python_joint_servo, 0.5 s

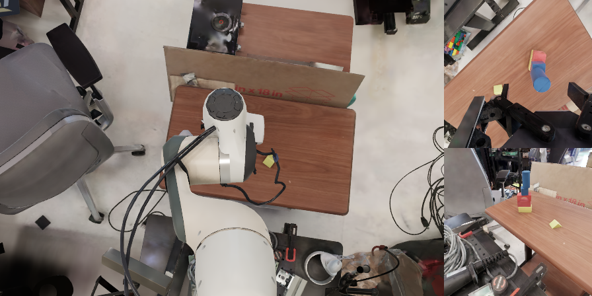R joints 19 12 -6 -126 0 136 51, 535 126 205, -2 -1 -100, 61 79 -1, 88. Camera 314 94 1239, 20 4 -98, 18 -98 0
arm.servo_j([0.336, 0.202, -0.104, -2.195, -0.002, 2.382, 0.897])
arm.gripper.move(0.088)

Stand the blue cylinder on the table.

arm.servo_j([0.336, 0.280, -0.100, -2.182, 0.004, 2.462, 0.892])
